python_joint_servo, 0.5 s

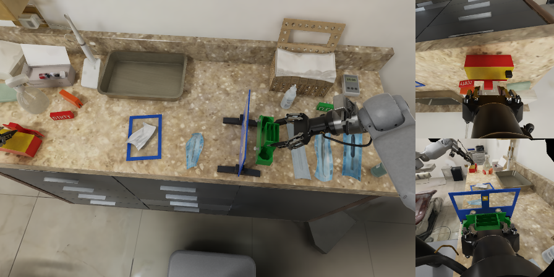R joints -99 -53 52 72 98 4 -76, 541 -144 113, 4 78 -63, 100 -5 0, 66. L joints 97 1 -89 -57 136 -45 -62, 509 712 82, 76 -11 -64, 14 99 0, 50. Camera 176 24 821, 43 3 -90, 8 -100 0
right.servo_j([-1.730, -0.924, 0.909, 1.257, 1.713, 0.063, -1.319])
right.gripper.move(0.066)
left.servo_j([1.701, 0.024, -1.546, -0.999, 2.378, -0.778, -1.081])
left.gripper.move(0.050)

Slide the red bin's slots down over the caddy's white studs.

right.gripper.move(0.024)
left.servo_j([1.747, 0.050, -1.517, -0.981, 2.290, -0.741, -1.027])
left.gripper.move(0.049)
